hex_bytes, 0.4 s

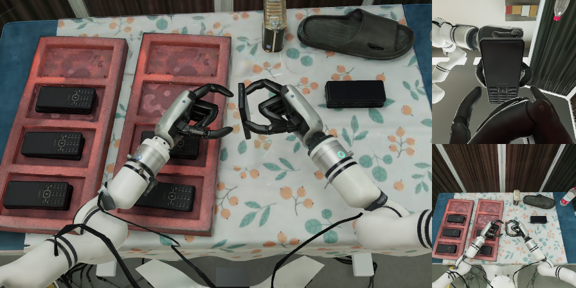R 26 711 410, -90 -43 0, 0 -1 100, 54, tips -36 88 123, -51 133 138, -41 82 79, -53 83 61, -69 81 50. L -9 730 414, 91 -42 -1, 1 -1 100, 67, tips 36 84 124, 57 138 138, 53 77 89, 60 78 64, 75 77 52. Camera 890, -4 90 43, 100 4 0

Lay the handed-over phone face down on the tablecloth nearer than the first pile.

82B8712FA7FE175802A358008008008008008008008008008008008008008008007A77F456A833DA77FF487800800800800800800800800800800800800800800800
